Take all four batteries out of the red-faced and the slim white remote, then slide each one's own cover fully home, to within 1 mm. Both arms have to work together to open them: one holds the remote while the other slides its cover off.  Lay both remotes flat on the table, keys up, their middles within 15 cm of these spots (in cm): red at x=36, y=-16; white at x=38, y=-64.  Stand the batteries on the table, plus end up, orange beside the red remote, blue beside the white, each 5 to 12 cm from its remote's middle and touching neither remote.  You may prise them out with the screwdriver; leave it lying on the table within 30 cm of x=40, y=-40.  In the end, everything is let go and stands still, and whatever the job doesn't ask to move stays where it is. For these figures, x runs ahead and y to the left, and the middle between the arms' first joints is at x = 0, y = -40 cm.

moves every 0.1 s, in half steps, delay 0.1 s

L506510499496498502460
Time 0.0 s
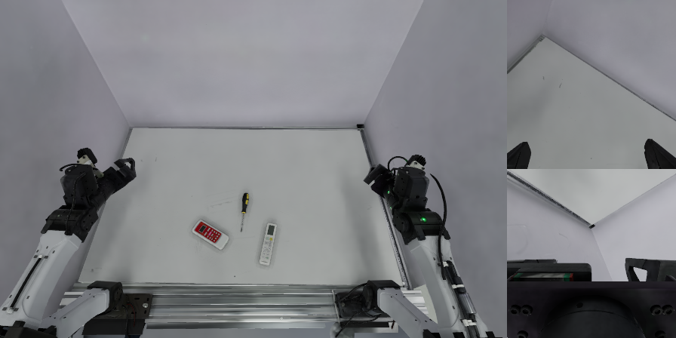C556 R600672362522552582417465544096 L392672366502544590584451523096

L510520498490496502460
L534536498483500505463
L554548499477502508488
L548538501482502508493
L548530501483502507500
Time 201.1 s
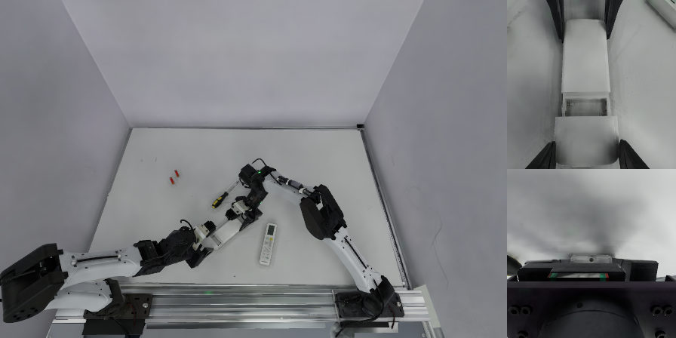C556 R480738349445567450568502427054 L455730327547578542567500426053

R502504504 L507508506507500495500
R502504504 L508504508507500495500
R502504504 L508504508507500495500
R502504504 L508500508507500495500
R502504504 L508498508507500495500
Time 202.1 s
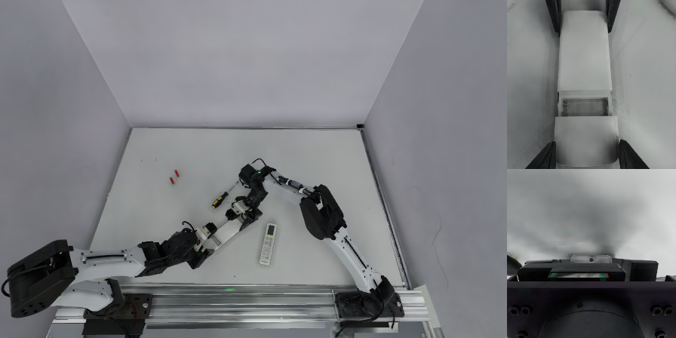C556 R480738349445567450568502427054 L455733328547577542567500425053

R502504504 L504496505
R502504504 L502496504
R502504504
R502504504
R502504504
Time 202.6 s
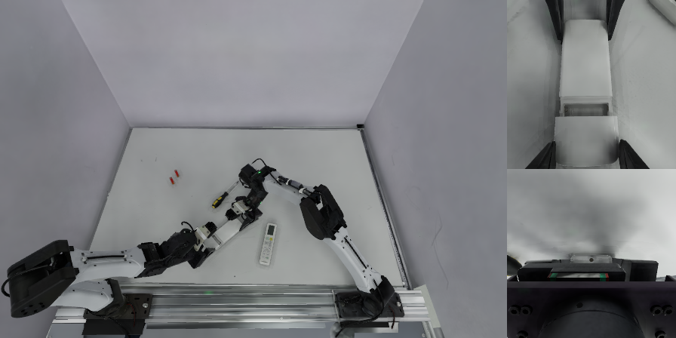C556 R480738349445567450568502427054 L456732328549575544567500426053

R502504504
R502504504 L499504498
R502504504 L500508500499500503500
R502504504 L500514500
R502504504 L501518502497500503500
R502504504 L503516501
R502504504 L503512503496500502500
R502504504 L503510503
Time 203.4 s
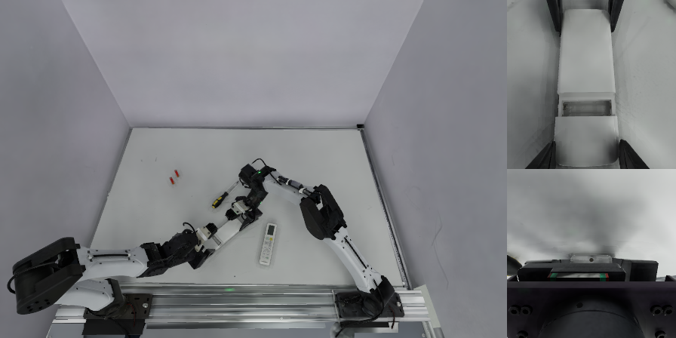C556 R480738349445567450568502427054 L456734328548576544567501426053

R502504504 L503508501
R502504504 L500508500
R502504504 L497508499
R502504504 L497508499
R502504504 L498508496
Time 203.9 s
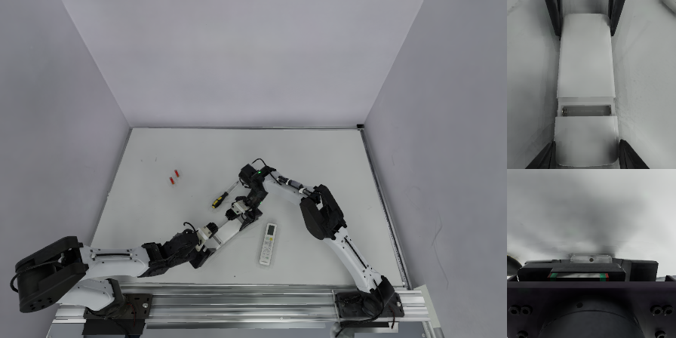C556 R480738349445567450568502427054 L456734329548576544567501426053

R502504504 L498508496
R502504504 L498508496
R502504504 L498508496
R502504504 L499508498
R502504504 L501508502
R502504504 L505508507
R502504504 L508508508
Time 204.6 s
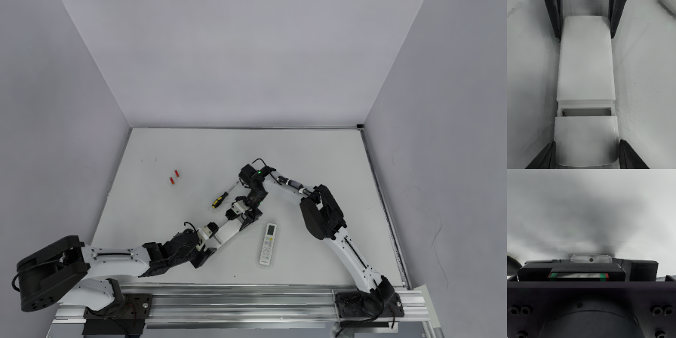C556 R480738349445567450568502427054 L457734330548575545567501426053

R502504504 L508508509
R502504504 L507508510
R502504504 L506506508499502503500
R502504504 L506504508
R500504504 L505502507
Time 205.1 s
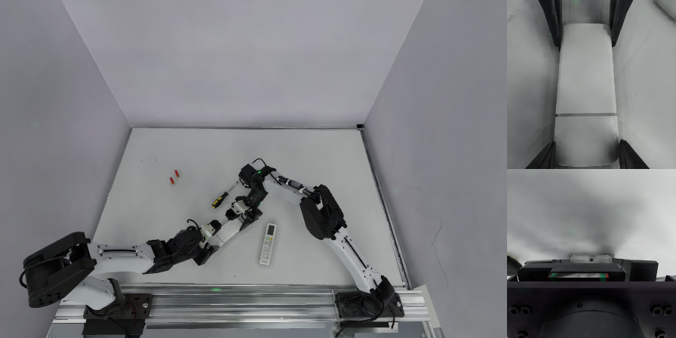C556 R481738349445567450568502427054 L459735331548575545567501426053

R500504504 L506502508500500500500
R499504503 L506500508
R499504503 L505502507
R499504503 L503502507
R499504503 L505502507
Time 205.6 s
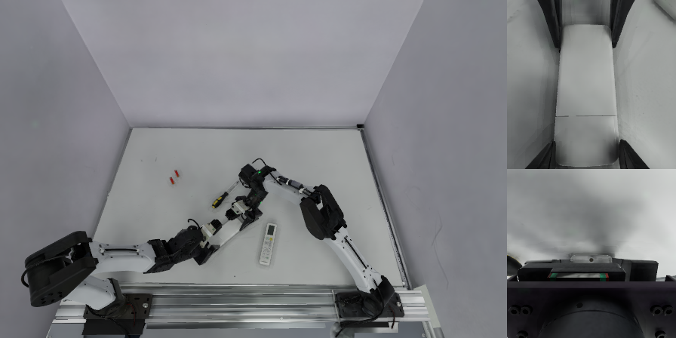C556 R481738349445567451568502427054 L459735332548575545567501426053

R499504503 L505500507
R499504503 L505500507
R499504503 L503500507
R499504503 L503500507
R499504503 L505500507
R499504503 L505500507
R499504503 L505500507
R499504503 L503500507
R499504503 L502500506
R499504503 L502500504
R499504503 L500498500
R499504503 L497498497
R499504503 L496496495500500500518
R499504503 L495494493500500500518
R499504503 L487484486498500501514
R499504503 L481470482
R499504503 L478462479
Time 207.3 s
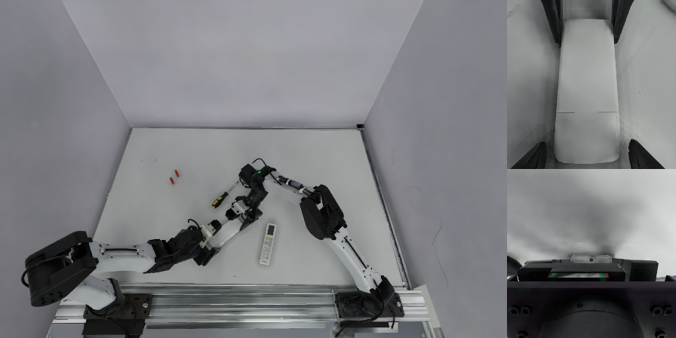C556 R481738349445567450568502427054 L458735331547577544568501426070

R499504503 L480460478
R499504503 L483476481
R499504503 L488492483
R499504503 L491500489
R499504503 L494498492
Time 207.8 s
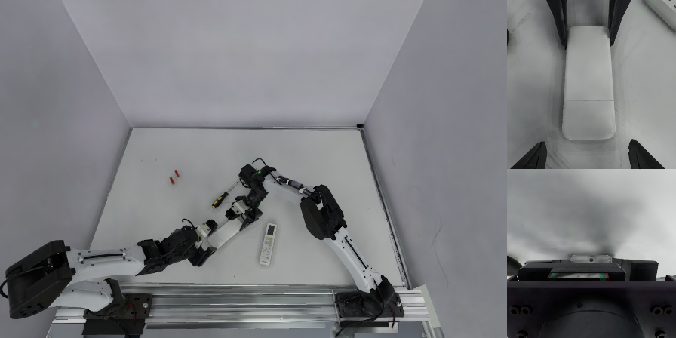C556 R481738349445567450568502427054 L456730329547576544567501426070

R499504503 L497496493
R499504503 L498494494
R499504503 L500494496
R499504503 L501492497
R499504503 L502494499
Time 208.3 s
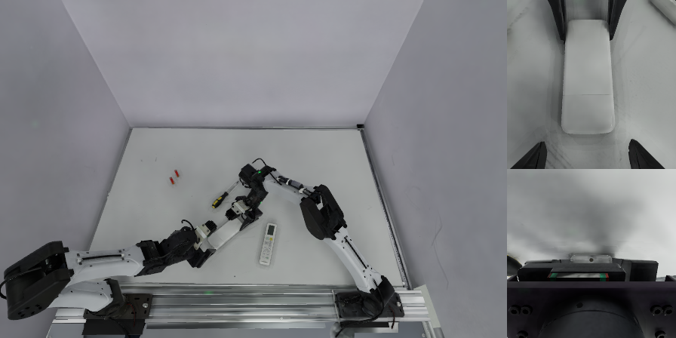C556 R481738349445567450568502427054 L455730328548576544567501426070

R499504503
R499504503
R499504503
R499504503
R502498499 L495500498500500504500
R506492498498500501490 L489502494497500508500
R506476493495500498490 L484488494498500510500
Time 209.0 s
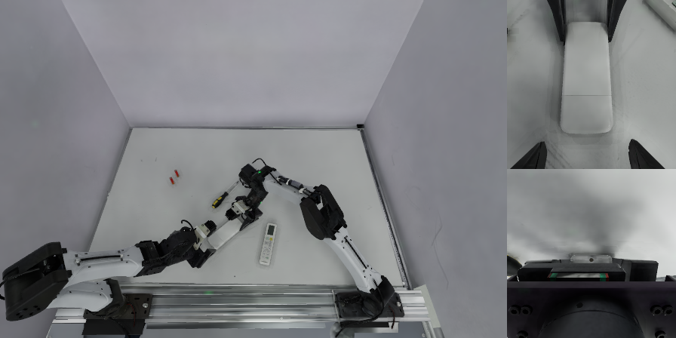C556 R481738349445567451568502427054 L455730328547577543567500426070

R509460490491502495490 L485472496498500510500
R508442488483508492490 L494446507507502506500
R506424489477512492490 L507426517516504502500
R498414490469520494490 L518416527528506499516
R491406493465526495490 L520416531535508500516
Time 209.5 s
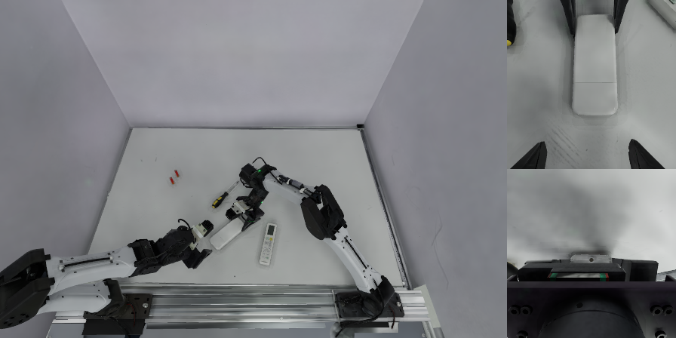C556 R484737348451570449565491425054 L453723327546577544567503426075

R483402496460532502490 L520424531540510502510
R478400500457534505490 L518428532543510503500
R477396501453536507490 L520430531543512503500
R472388501451538508490 L522426532544512501500
R471388497447540509490 L526424535544512496500
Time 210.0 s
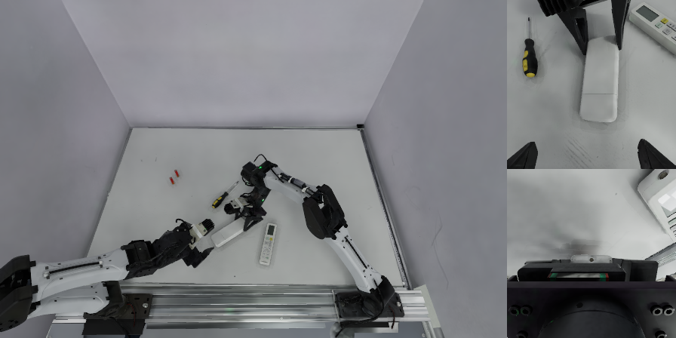C556 R486733348452569446548469418054 L455715329547570554561518423085

R472390495446540510490 L528424536544510496500
R472390495446540510490 L528428536544510496500
R472386497446540510490 L526434535544510496500
R472382497444540511490 L523438534542510497500
R472378497445540513490 L518444532540508498500
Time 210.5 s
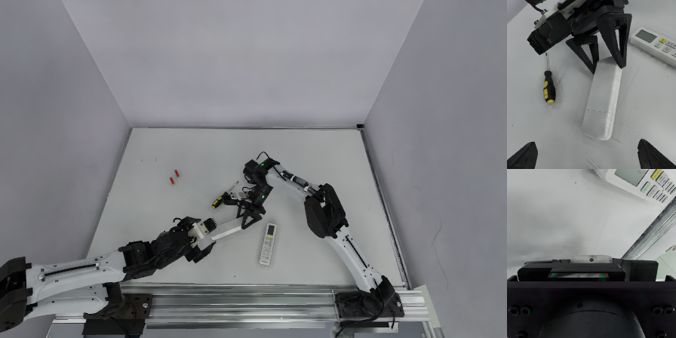C556 R486729347448563442524446420054 L458707333552558563556533424085

R473374498445540513490 L513454529539508501500
R473370498445540513490 L509462527538506503500
R473362503448540516490 L507464525538506503500
R472354505451540517490 L507462525538506503500
R471352508451540519490 L506464524538506503500
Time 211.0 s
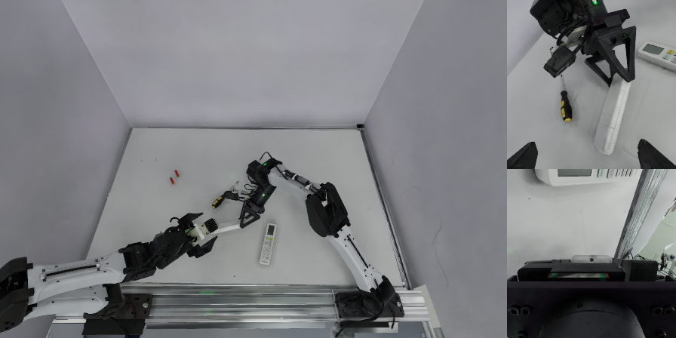C556 R487726346443555439497424435054 L459703335554548569551547428085

R470354511453540518490 L504464524538506503500
R472358512451538519490 L503464523539504501500
R473360514451538519490 L504464520539504501500
R474360515452536520490 L505464517539504501500
R478360514454536520490 L506464519540504502500
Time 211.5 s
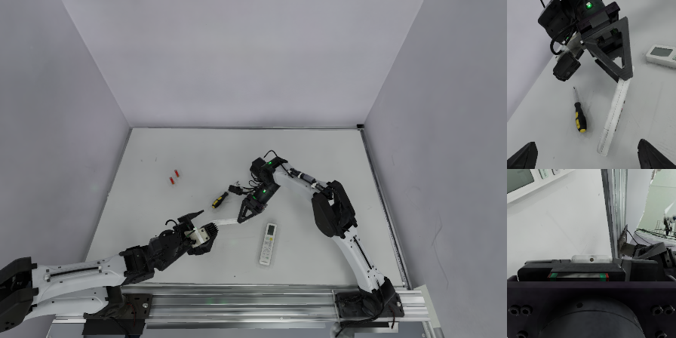C556 R487720346436548440473413458054 L459700336557537573546560434085

R478358514456534519490 L507468517538504503500
R479358513457532521490 L509470516538504503500
R480356515457530521490 L510472513538504501500
R484360513457530521490 L512474512539504501500
R487360514457528521490 L514474512539504499500
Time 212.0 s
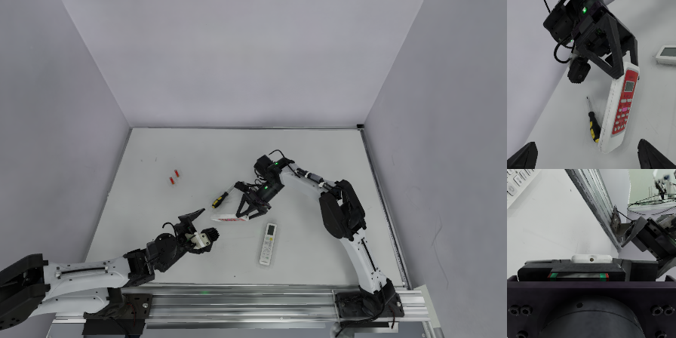C556 R487715347429544445456411487054 L460700337559526576540572444085

R489360511457526521490 L514472512540504498500
R485366511471518528490 L510468509533502495500
R488368507473514529490 L509466507532502493500
R489372505475512528490 L507466506532502493500
R493374503475510528490 L507472506530502494500
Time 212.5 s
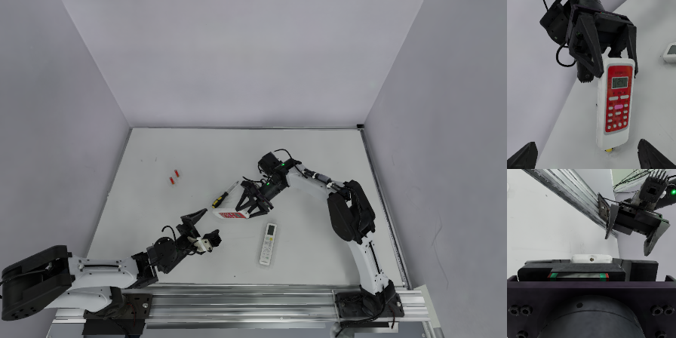C556 R488710348424540450447416512054 L462700338561516577537580454085

R494372502475510528490 L504476505529502496500
R496370502476510530490 L504472505528502495500
R496376500481506532490 L504470505525502493500
R496378500486502534490 L504472505522502495500
R494380501491500534490 L503474503519502494500
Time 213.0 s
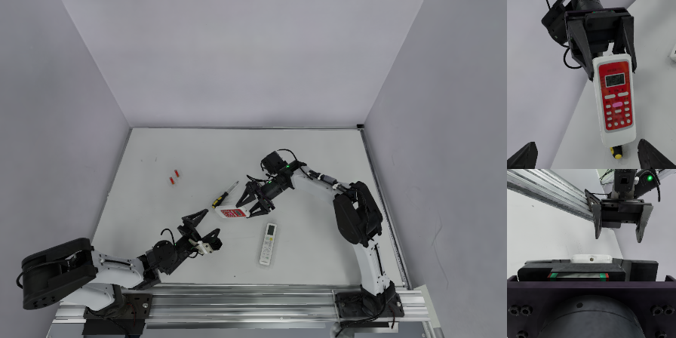C556 R488707349420538454445422530054 L462700338562509578536585462085

R495386498493496535490 L503474503516502496500
R496390495498494536490 L501482502512502497500
R495390493501490539490 L502484504509500496500
R497390493504490540490 L501486502509500496500
R497392493504490540490 L503488501507502497500
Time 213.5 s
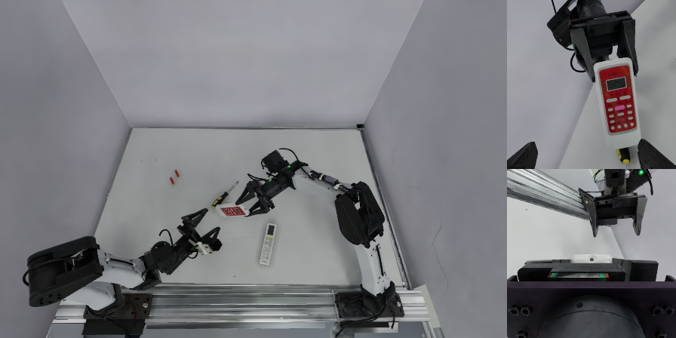C556 R488706350419537455446424535054 L463698338563504578537586466085

R496396491503490538490 L501492502
R497416488501488532490 L500494500
R498446486497488523490
R498476486491490515490
R498490490493492509490 L499504503
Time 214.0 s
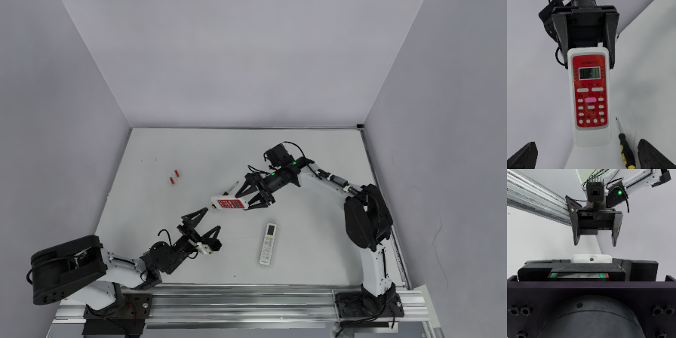C556 R488693349415527454456416531054 L463697338564501577538587468085

R498494494494494507490 L499504503
L501504502
R498504501 L500504500
R498510501 L500504500
R500516500
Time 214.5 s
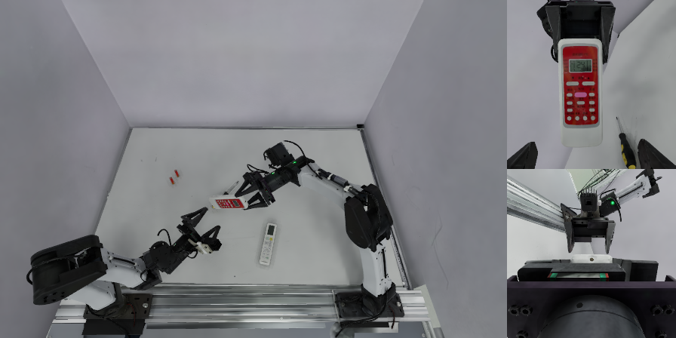C556 R487690349416523451459414531054 L463697338563501577538587468085

R500518500498502494490 L500504500
R500514500
R500510500
R500508500
R500508500
R500508500
R500508500
R500508500
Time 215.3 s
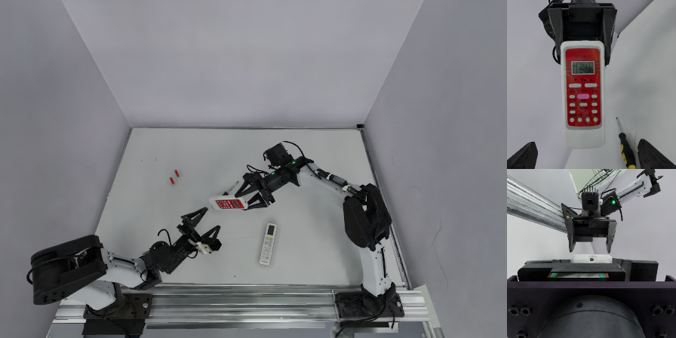C556 R487692349416523451459414531054 L463697338563501577538587468085

R500506500
R502506499
hold
hold
hold
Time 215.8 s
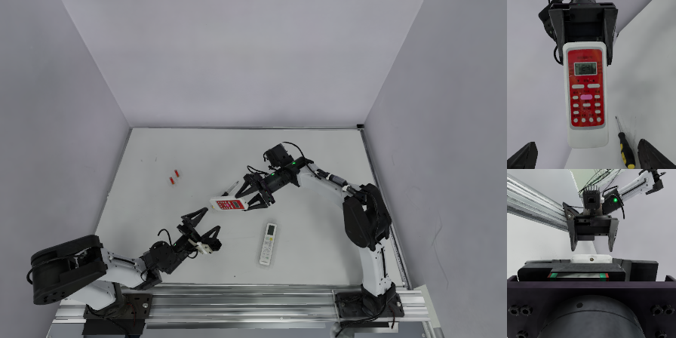C556 R487693349416524452457415532054 L463697338563501577537587468085

R498496501
R500496500
R500496500 L509492501502506495500
L519484503505512491500
L526486519507514491500
L533478536508514488500
L536472548509510485500
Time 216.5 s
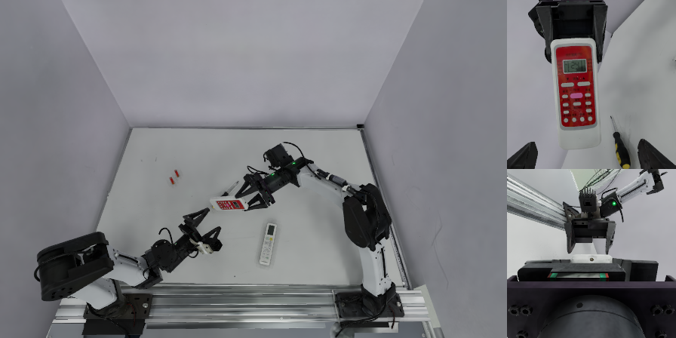C556 R487693349416524452457415532054 L464701340566505575533587465085

L537464547511506485500
L534462540509504485500
L529464531509504485500
L524464527508502488500
L521466524508502488500
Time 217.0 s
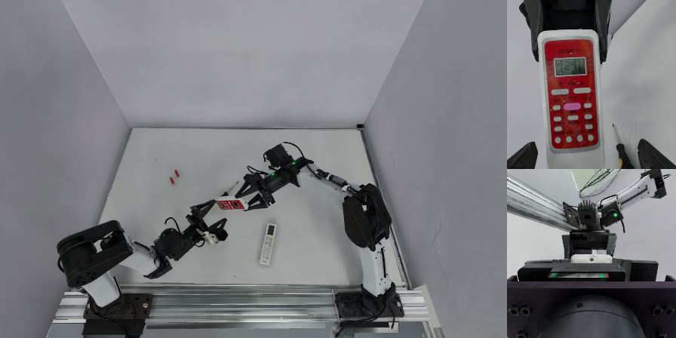C556 R487693349416524452457415532054 L468702347567503574535587465085

L522466521506500489500
L521466524506500489500
L519468520507500491500
L518474521505500491500
L519478518503500492500
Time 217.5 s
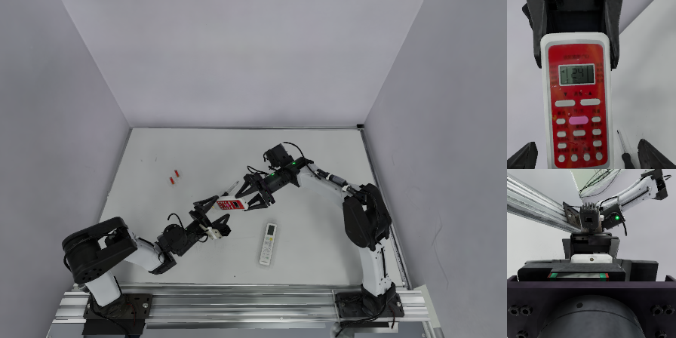C556 R487693349416524452457415532054 L470700351567501574536587466085

L517476514503500492500
L514476512503500492500
L510478509504500494500
L509480507504500494500
L508480508504500494500
L508480508504500494500
L507480506504500494500
